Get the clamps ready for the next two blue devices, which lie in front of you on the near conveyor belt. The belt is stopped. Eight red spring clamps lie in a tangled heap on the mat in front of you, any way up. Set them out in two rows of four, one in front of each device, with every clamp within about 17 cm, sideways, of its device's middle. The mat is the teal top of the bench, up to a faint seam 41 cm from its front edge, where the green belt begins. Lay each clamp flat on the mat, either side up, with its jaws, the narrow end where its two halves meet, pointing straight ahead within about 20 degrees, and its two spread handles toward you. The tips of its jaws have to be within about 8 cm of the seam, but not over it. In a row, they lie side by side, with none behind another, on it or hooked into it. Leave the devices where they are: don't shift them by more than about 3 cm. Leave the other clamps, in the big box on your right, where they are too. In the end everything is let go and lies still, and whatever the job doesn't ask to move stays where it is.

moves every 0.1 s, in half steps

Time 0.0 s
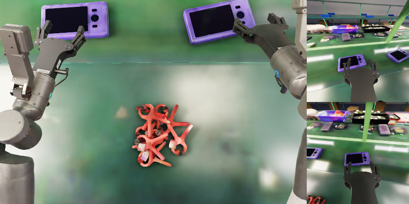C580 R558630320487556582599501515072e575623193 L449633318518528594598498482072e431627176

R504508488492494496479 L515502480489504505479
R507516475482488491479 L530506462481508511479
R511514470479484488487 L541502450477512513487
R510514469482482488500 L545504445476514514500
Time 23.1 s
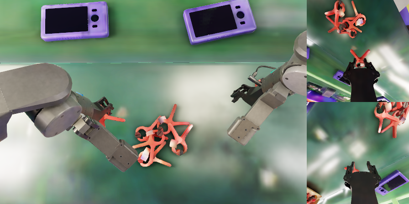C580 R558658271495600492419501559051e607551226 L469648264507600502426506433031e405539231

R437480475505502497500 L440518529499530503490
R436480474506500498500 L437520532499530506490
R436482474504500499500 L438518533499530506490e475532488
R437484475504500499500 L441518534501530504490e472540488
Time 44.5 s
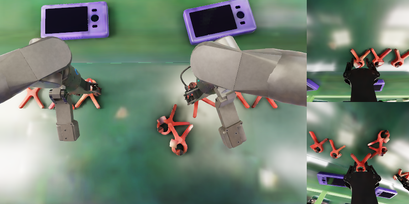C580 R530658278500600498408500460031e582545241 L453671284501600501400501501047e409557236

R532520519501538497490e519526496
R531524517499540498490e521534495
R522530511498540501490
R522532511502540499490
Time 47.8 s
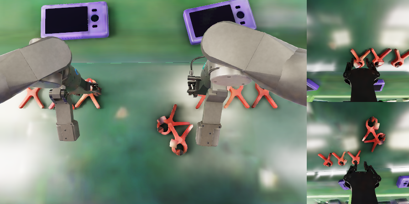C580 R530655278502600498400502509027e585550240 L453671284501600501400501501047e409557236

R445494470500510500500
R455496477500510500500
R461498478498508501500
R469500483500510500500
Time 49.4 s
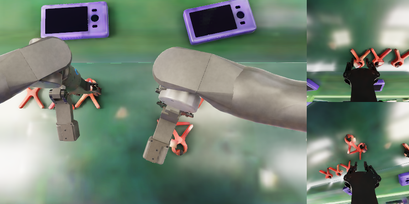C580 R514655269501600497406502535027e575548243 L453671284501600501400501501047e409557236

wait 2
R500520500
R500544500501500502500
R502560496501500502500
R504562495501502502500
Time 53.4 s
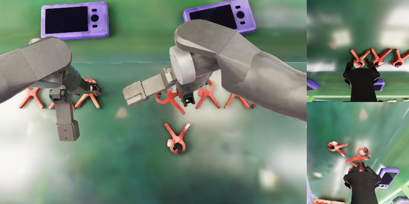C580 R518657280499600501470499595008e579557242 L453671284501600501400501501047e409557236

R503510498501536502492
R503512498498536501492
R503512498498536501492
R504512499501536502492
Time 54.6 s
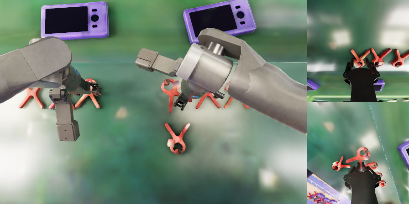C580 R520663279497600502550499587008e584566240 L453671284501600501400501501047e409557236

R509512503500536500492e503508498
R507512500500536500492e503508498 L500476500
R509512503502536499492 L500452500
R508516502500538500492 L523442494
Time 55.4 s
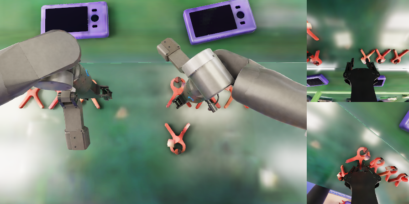C580 R522670279497600503583501556008e585567239 L464659278501600498400501500047e411551237

R508526502 L561478475497502499500e521504512
R504516499502500499514 L564484470494500499500
R503506501502500499513 L563486471
R503502501500500500510 L562488470496502501500
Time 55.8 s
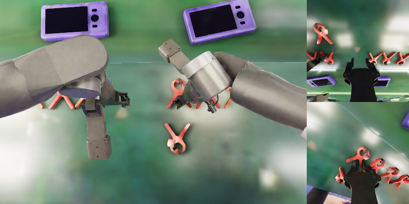C580 R523672279497600503583501556019e585568239 L476656272501600495400501500047e416551239

L562488470
R508480502e504472502 L564490473497502499500
R514456503e513458501 L564494470496502501500
R535448512 L562496470e551488514
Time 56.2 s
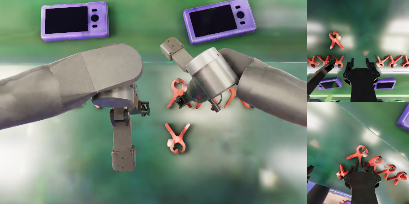C580 R525667279497600502583501556020e587564239 L489654265501600492400501500047e424551242

R553456514 L562496470497500499500e551486514
R561466514502500499528 L557496473496502501500
R559472515502500499528 L559498474
R561476514500500500518 L561500472497500499500
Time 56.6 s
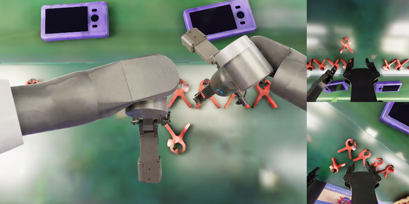C580 R537661281498600503583500556045e594559235 L501654260501599489400501501047e433550244

R561476514e529466482 L562502470494500499500
R536484509e513464494 L536502482e538492503
R534488511 L531502486e536490502
R537488508 L529500490
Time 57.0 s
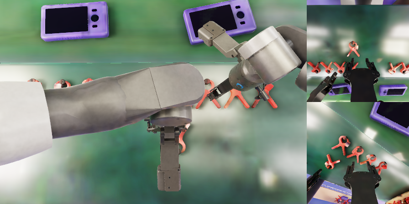C580 R545658283497600503583501556047e598554233 L510654255502599487400502500047e441550245

R542486508 L535500483498500501500
R523492506e502470496 L522500490
R518494505e496464501 L514500493
R523492506 L511500495
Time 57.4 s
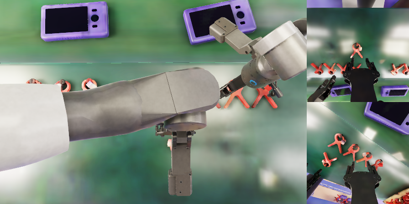C580 R550656284497600503583501556047e600550232 L514654253501599486400501500047e444551246

R523492506 L513500494
R518494505 L510500493497500499500
R516496506e497476499 L508500494
R518496505e496472501 L508502497
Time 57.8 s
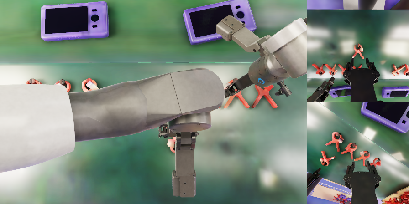C580 R554655284497600502583501556047e600548231 L515654253502599485400502500047e446551246

R519492506 L508500494
R515496504 L508500494
R508498504 L505500497
R504500502
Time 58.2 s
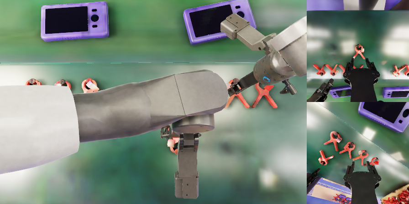C580 R555654285497600503583501556047e600546231 L517654252502599485400502500047e447552246

hold
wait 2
L502522499
L502544496
L501560494
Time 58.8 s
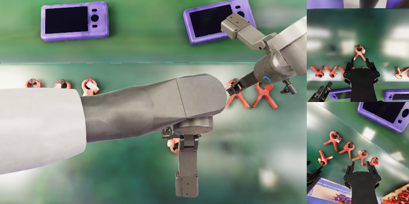C580 R556654285498600503583500556047e600546231 L517660252502599485400502500047e448555246

L499562496
L498556494
L499546491e496544498
L500534493e493540497
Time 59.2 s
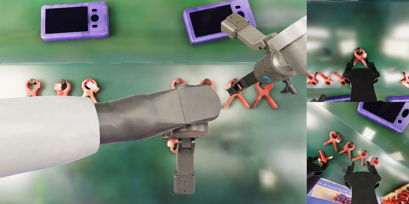C580 R556654285498600503583500556047e600546231 L517670251501599485400501501047e450562245

L502526492
L500514500499498498470
L500504500501500497470
L498502501502500499481
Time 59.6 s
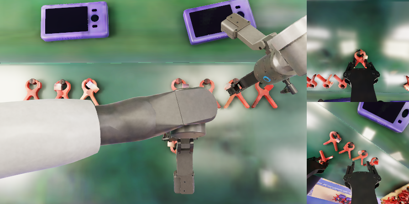C580 R556654285498600503583500556047e600546231 L518672250503599485400503500034e449565245

L498500501500500500484
L498500501500500500484
L498500501500500500484
L498482501
L498464501
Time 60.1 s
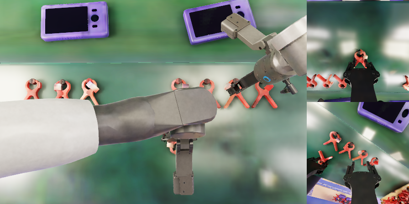C580 R556654285498600503583500556047e600546231 L517670250502599484400502500034e448563245

L487434514501494502490
L477414523503488501490
L469422533506476501490
L467440533505468504490
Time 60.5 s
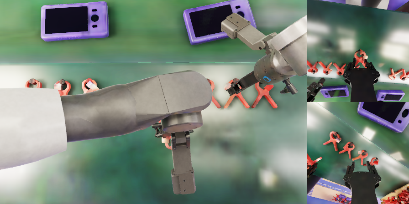C580 R556654285498600503583500556047e600546231 L512657254502599486401501487034e441555246

L476464521505464507490
L489480512506462505490
L495490506505464504490
L493490507504462502490e494478499
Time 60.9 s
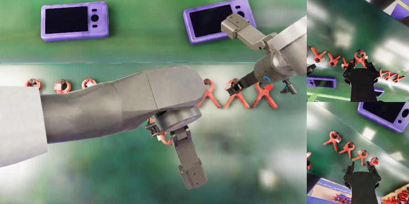C580 R556654285498600503583500556047e600546231 L509653256502599490409498459034e438552245

L496490508506462501490e496476498
L489490512508462504490
L490490507505462504490
L493490507504462502490
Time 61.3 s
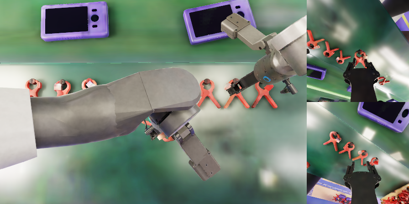C580 R556654285498600503583500556047e600546231 L507651258501600494424497435034e436550245

L496488508506462501490
L496490505506462501490
L495492503504462499490
L495492503504462499490
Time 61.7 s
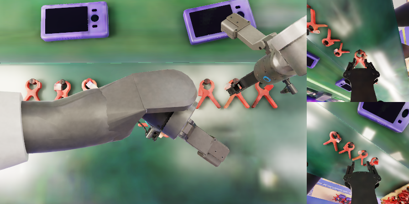C580 R556654285498600503583500556047e600546231 L505650260501600499446500416034e433551245

L495492503504462499490
L497492502504462499490
L498496501502480499490
L503498498
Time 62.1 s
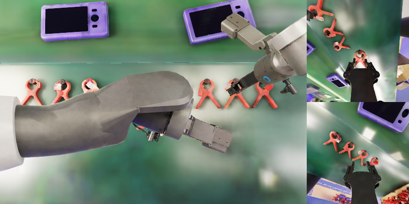C580 R556654285498600503583500556047e600546231 L504649261501600502464502407034e430554244

hold
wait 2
L495502506502482499490
L486506512503466498490
L480508514503462498490
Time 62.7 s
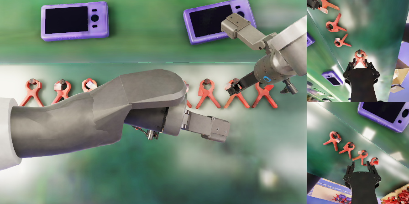C580 R556654285498600503583500556047e600546231 L502649263501600504479504402034e428557244

L479508512502462499490
L479510512503462498490
L476508519506462498490
L469506529508460502490e497460499
